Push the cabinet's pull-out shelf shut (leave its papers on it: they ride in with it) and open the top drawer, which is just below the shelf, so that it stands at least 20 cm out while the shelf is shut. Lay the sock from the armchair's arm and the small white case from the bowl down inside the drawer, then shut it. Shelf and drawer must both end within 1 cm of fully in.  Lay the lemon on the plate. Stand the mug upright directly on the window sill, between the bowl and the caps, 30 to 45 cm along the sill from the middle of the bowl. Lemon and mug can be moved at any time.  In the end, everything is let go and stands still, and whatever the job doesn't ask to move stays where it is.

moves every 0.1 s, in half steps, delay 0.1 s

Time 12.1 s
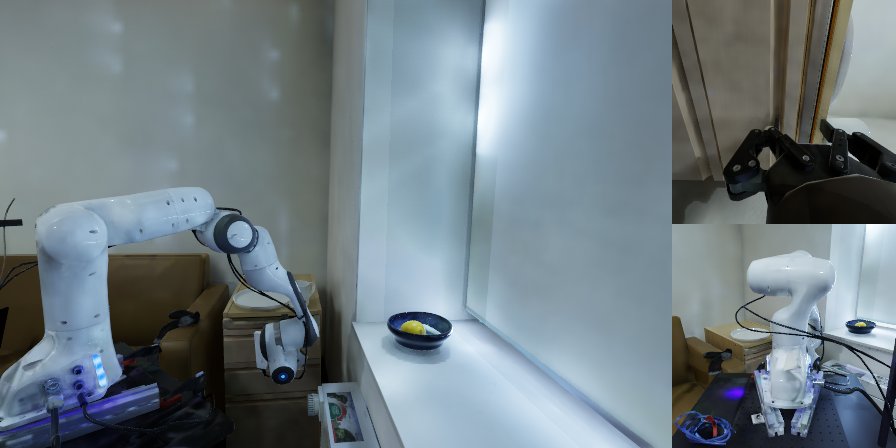C507 R450643571487499599501400499070e424532474

R501502504
R501500504
hold
hold
hold
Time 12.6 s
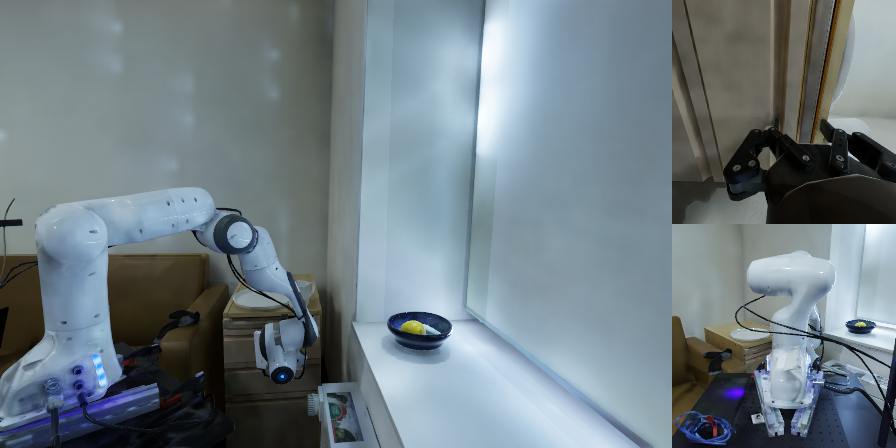C507 R450643571488499599501400499070e424532474

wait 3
R502492499
R503482500
R501472502
R501462502
R500454500
R500448497
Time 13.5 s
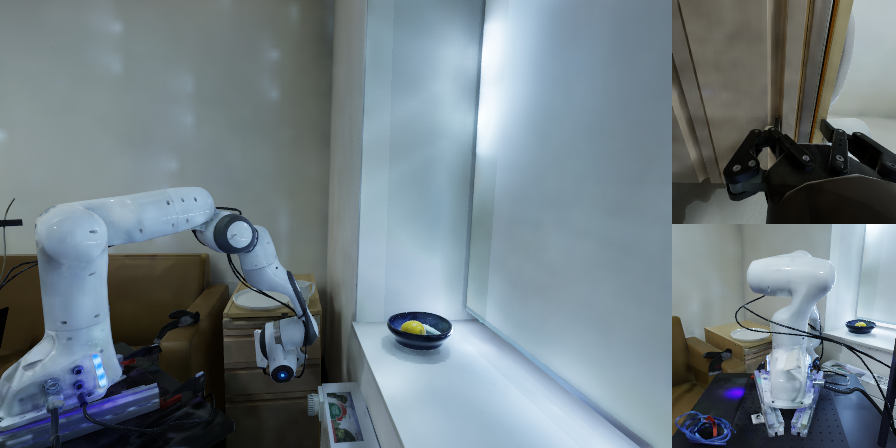C507 R451642572488499599501400499070e424531474

R498440497
R498434497
R496432495
R496430495
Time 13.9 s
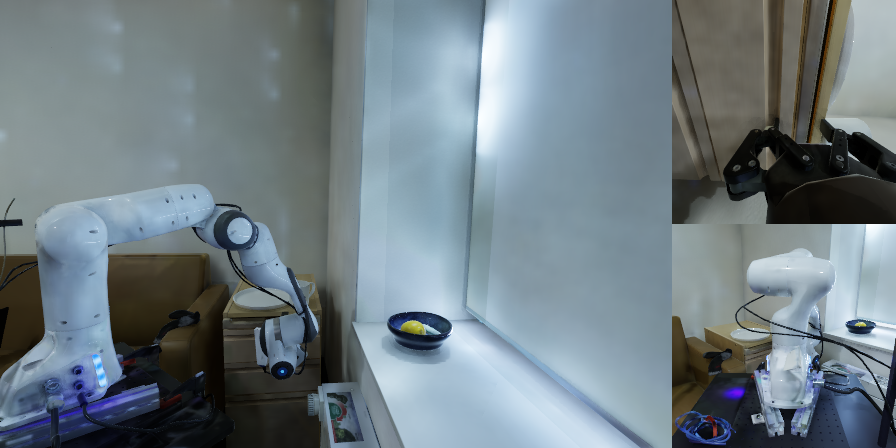C507 R451642572489502599501400502070e424529474

R497430490507498500500
R496428485508498501500
R499428478510498500500
R500426473510498500500
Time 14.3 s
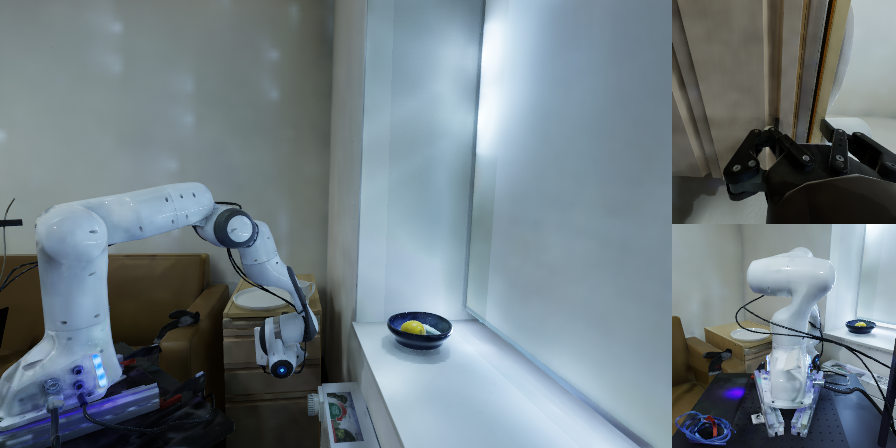C507 R451642571489503599501400503070e424528474

R500426463510498500500
R500424453512498499500
R502422436512496499500
R503422423512496499500
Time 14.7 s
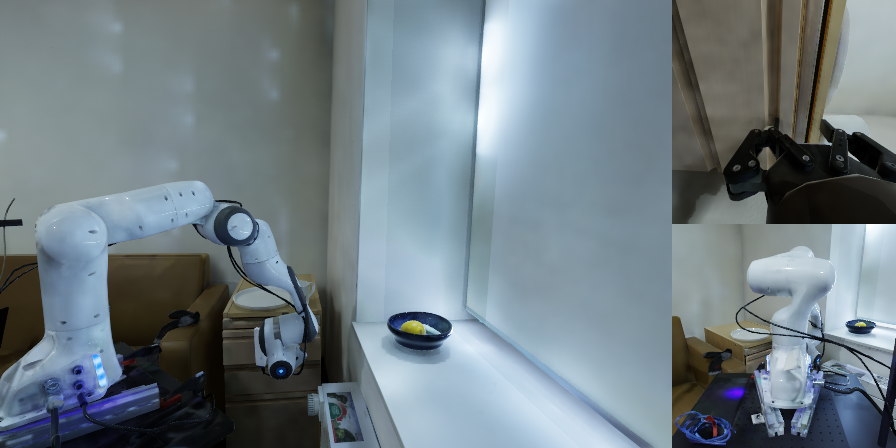C507 R452642567490504599502400504070e425526473

R505422409513496498500
R506420401513496498500
R505420396513496498500
R505418396513496498500
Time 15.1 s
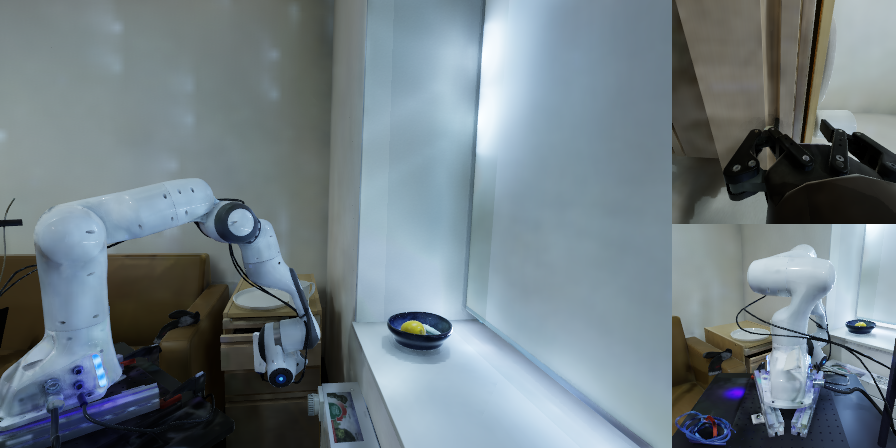C507 R453642555489504599502400504070e428524470

R507418398512498496500
R505416399512498496500
R506414401513498498500
R506414401515498496500
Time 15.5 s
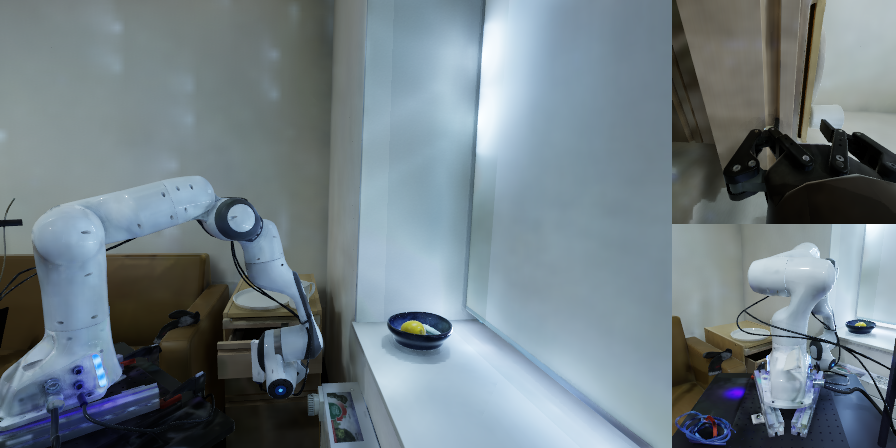C507 R455642542489505599502400505070e431523466

R505414402515498496500
R504414405515498496500
R502412429515498496500
R501412437515498496500
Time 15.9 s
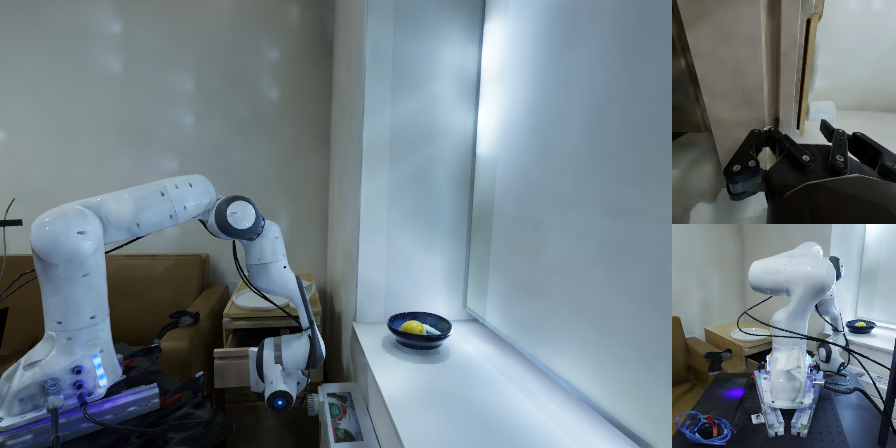C507 R456642529489505599502400505070e434522462

R500412446516498498500
R499410451516496498500
R498410454516496498500
R498408457516496498500
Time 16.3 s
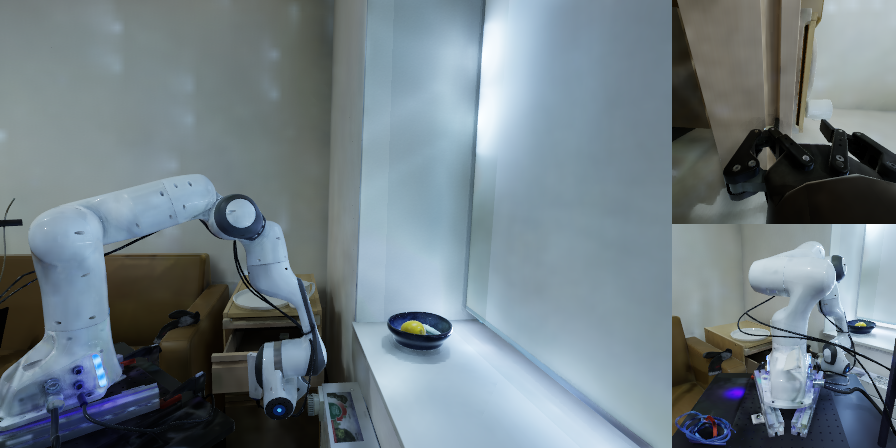C507 R457642523489506599502400506070e435521459

R499408461516498498500e512446466
R498408464518498497500e512446466
R497406472518498497500
R495406474518498497500
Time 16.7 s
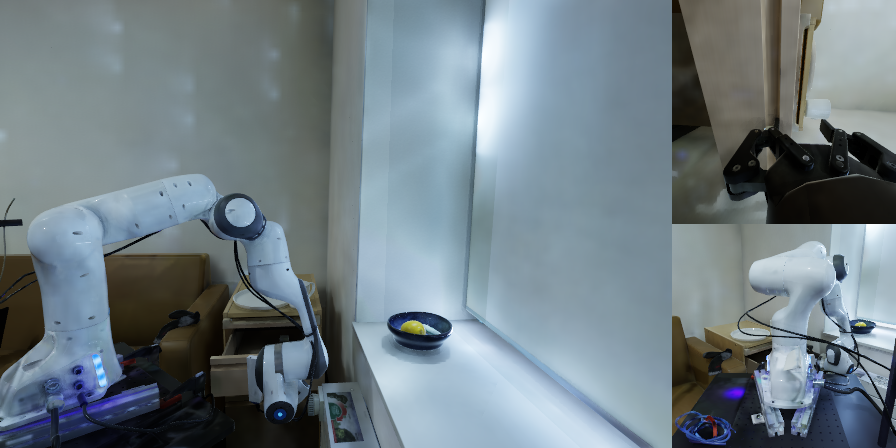C507 R458642519489506599502400506070e436521458

R497404475518498497500
R497404472519498499500
R497404475519498499500
R496402481519498499500
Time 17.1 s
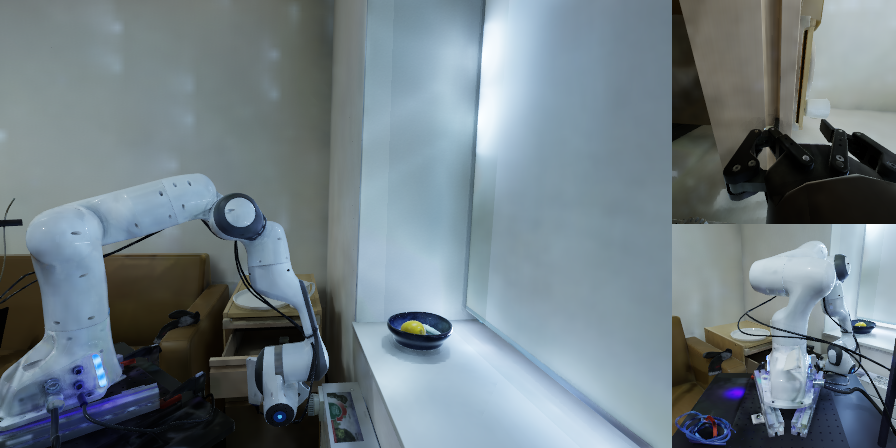C507 R458642517489506599502400506070e436521457

R495402484519498499500
R495402486519498499500
R500500500500500500500
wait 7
R500502500510500500514
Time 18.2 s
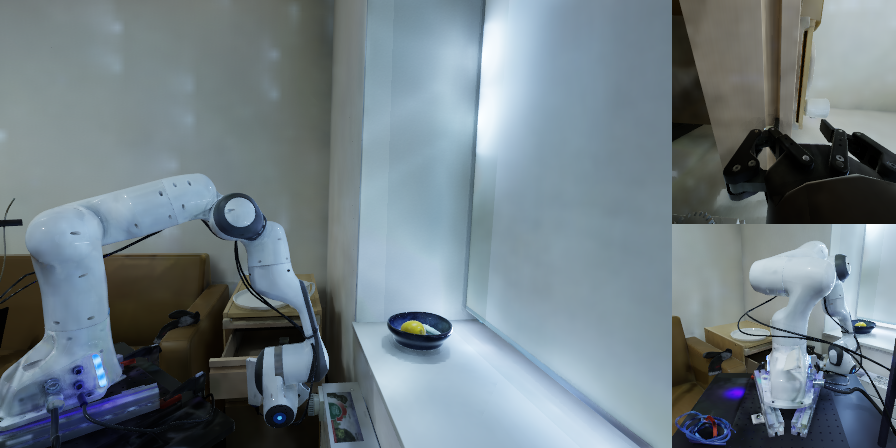C507 R458642517489506599502400506070e437522456

R500506500519498499514
R502508483516498498512
R500516463512498499500
R498512444503498498500
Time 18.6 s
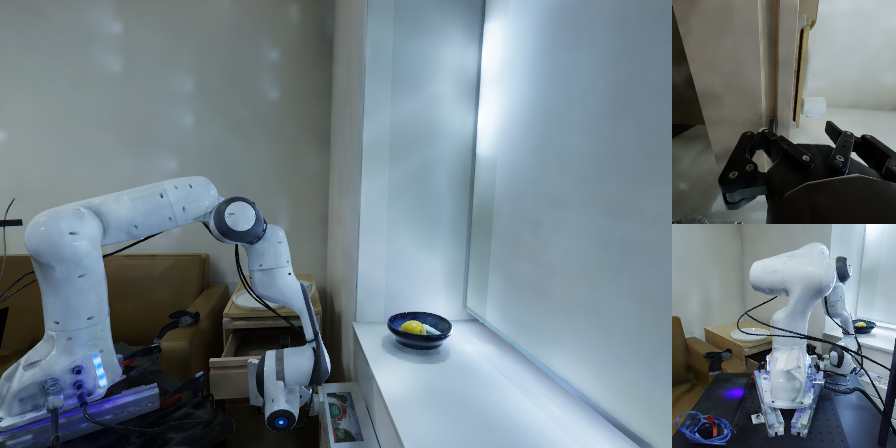C507 R459641516489501599502400501084e438523454

R498504437
R493476448486496495500
R488448464476496495500
R475406483458496494500
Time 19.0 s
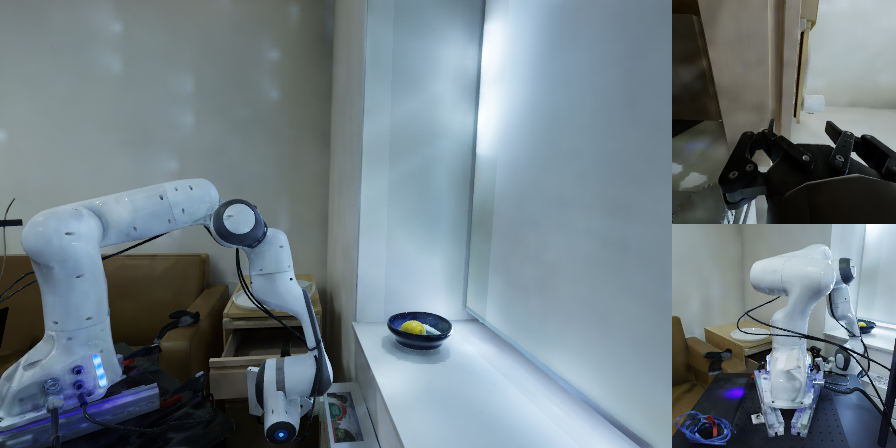C507 R461641507490504599502400504084e437519453

R466372498441496491500
R438360516431494491500
R411354528427496492500
R367376546428498494500
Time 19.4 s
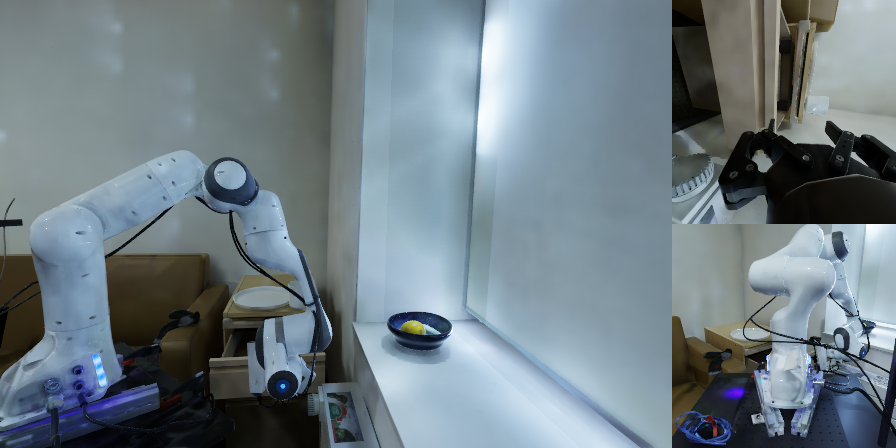C507 R460627508488532594495405532084e426494458

R338400553431500494500
R317428559436502495500
R312448559442502496500
R317462559446502495500
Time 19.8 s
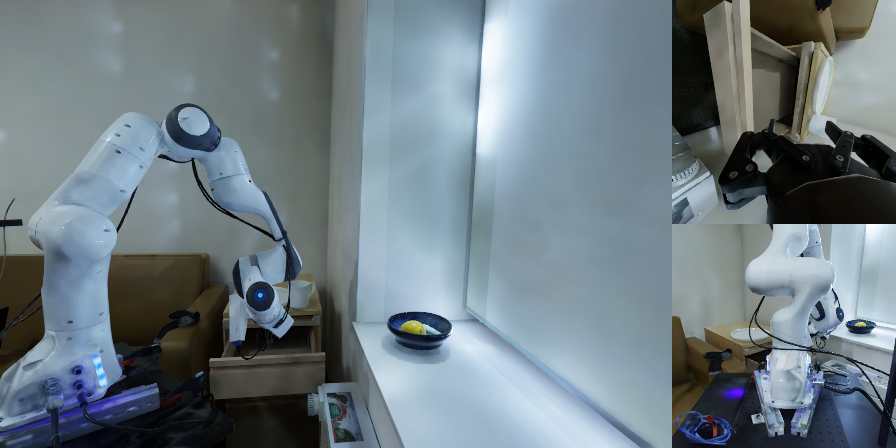C507 R438616520489562578490421561084e401467463

R327468559448502494500
R335470560448502494500
R339472562448502491500
R344472568448502491500
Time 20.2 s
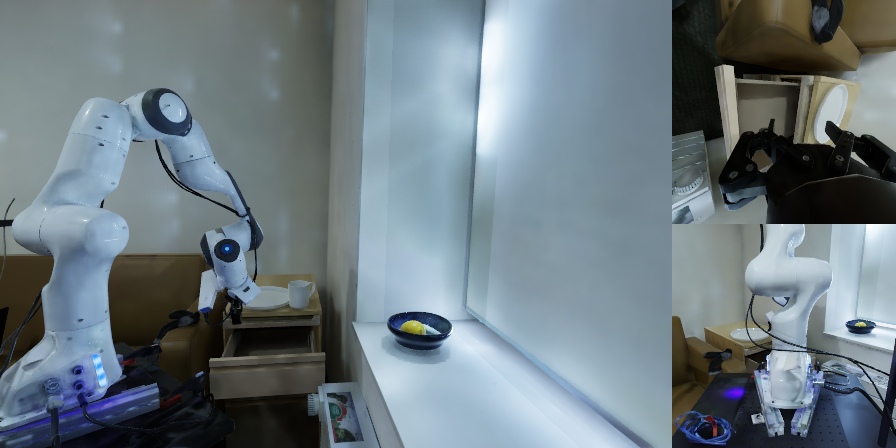C507 R411612530490581558487441580084e382458463

R362478565453502490500
R399484552464502492500
R431494538472504493500
R448502531478504494500
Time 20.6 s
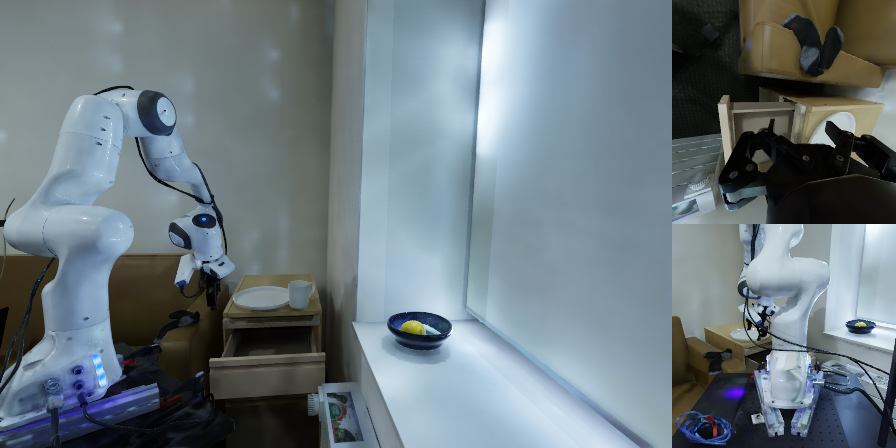C507 R391607540492591540484459590084e372457465

R464510522482504496500
R458512521483504498500
R448512517482504496500
R447510509482504496500
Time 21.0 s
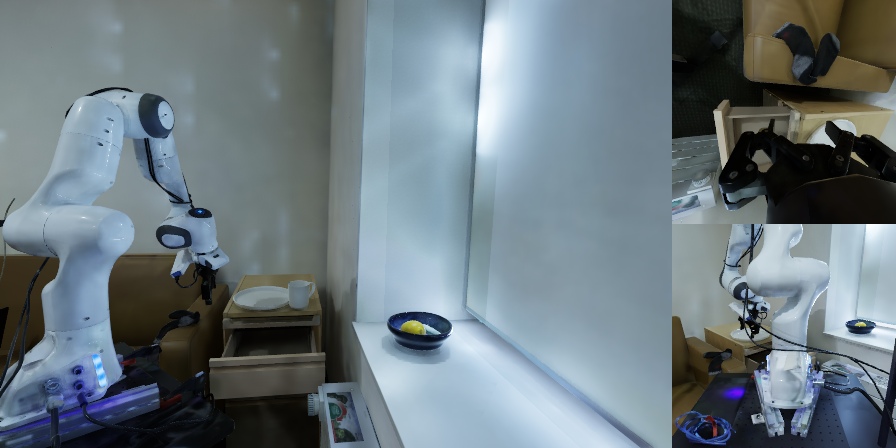C507 R386606546494594533484467593084e368457466

R412518526479502495500
R382526543478502497500
R375536553480502497500
R382546560486502498500
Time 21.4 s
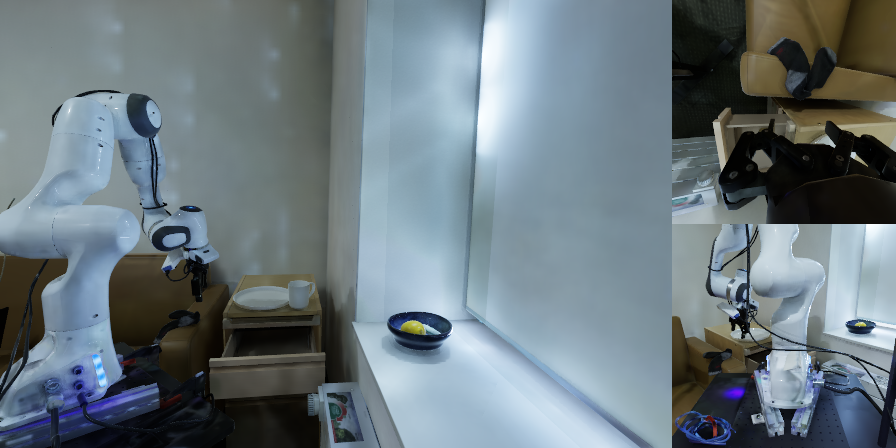C507 R371607551495597525484475595084e358459468

R417548552490502497500
R447548542493500498500
R477536527493500498500
R494524515494500499500
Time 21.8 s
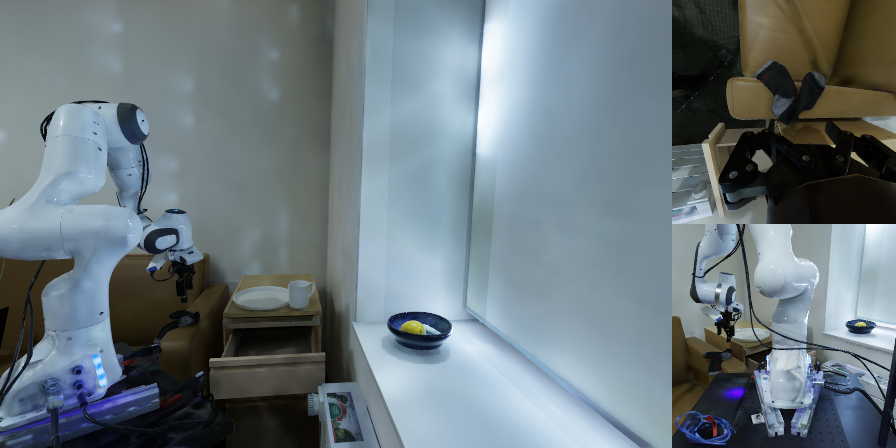C507 R359612558496597523484477596084e349463472

R500516507
R498510501
R494508499
R493510498
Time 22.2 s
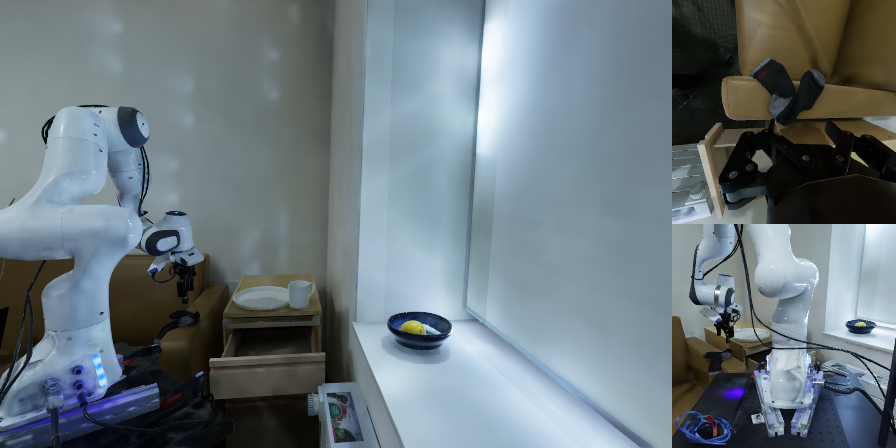C507 R359613559496597522484477596084e348465474

R494508499
R496508501
R497506500
hold
